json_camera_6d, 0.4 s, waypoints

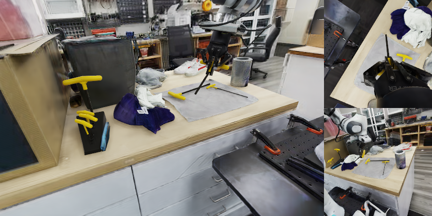R 202 -152 711, -23 93 28, -80 -35 49, 12. Camera 374, -6 -88 -47
{"arm": {"position": [0.202, -0.152, 0.711], "rotation": [-0.557, 0.109, -0.823, -0.797, -0.349, 0.493], "gripper": 0.012}}

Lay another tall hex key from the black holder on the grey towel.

{"arm": {"position": [0.297, -0.115, 0.791], "rotation": [-0.594, -0.236, -0.769, -0.686, -0.352, 0.637], "gripper": 0.000}}
